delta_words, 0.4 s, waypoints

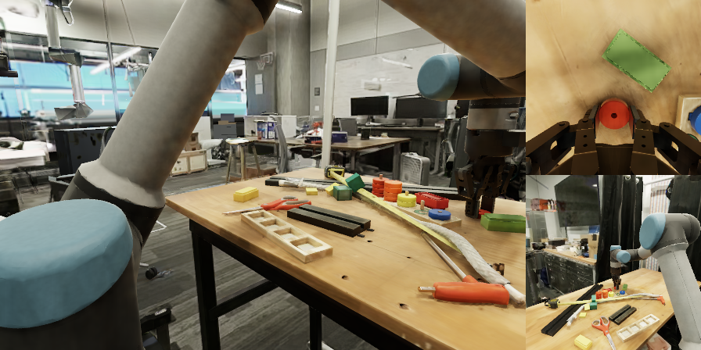R 431 198 575, 0 100 0, -94 -1 -33, 33. Camera 218, 0 21 98, 100 2 0

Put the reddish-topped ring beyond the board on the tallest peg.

R left 11 up 48 away 8 tipaway 0 close 33
